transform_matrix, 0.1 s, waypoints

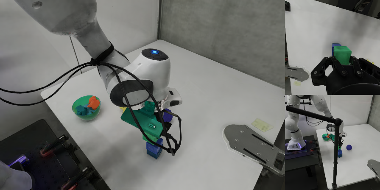R 470 -176 172, 0 -3 -100, -21 98 -2, 48. Camera 193 -396 705, 52 51 -68, 70 -71 0
matrix: -0.978 -0.208 -0.003 0.470 -0.208 0.978 -0.025 -0.176 0.008 -0.024 -1.000 0.172; gripper: 0.048

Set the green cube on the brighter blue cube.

matrix: -0.977 -0.215 0.003 0.483 -0.215 0.977 0.002 -0.180 -0.003 0.001 -1.000 0.147; gripper: 0.008
